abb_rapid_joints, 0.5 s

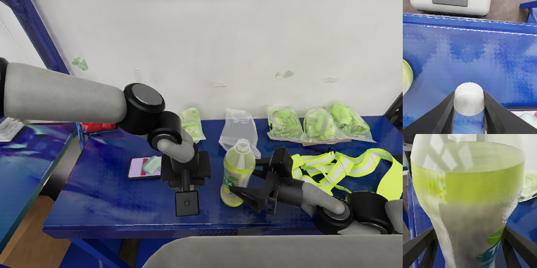R joints -29 76 -82 -130 25 -26 -1, 324 -16 99, 42 89 -17, 90 -43 1, 65. L joints -88 56 -101 -121 -29 -21 -57, 316 105 76, -1 2 -100, -9 100 2, 29. Torso joints 549. Base. Camera 66 62 505, 71 2 -71, 0 -100 -3
T_ROB_R: MoveAbsJ [-29.5,76.4,-81.9,-129.8,24.9,-25.8,-0.5], vmax, fine, tool0;
T_ROB_R: g_MoveTo 64.5;
T_ROB_L: MoveAbsJ [-88.3,55.5,-101.2,-121.4,-28.6,-21.2,-56.7], vmax, fine, tool0;
T_ROB_L: g_MoveTo 28.8;
Set_torso [548.6];
Set_base [0.0,0.0,0.0];

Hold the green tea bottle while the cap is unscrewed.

T_ROB_R: g_MoveTo 24.4;
T_ROB_L: MoveAbsJ [-83.9,52.3,-102.7,-118.6,-33.1,-17.8,-54.2], vmax, fine, tool0;
T_ROB_L: g_MoveTo 0.0;
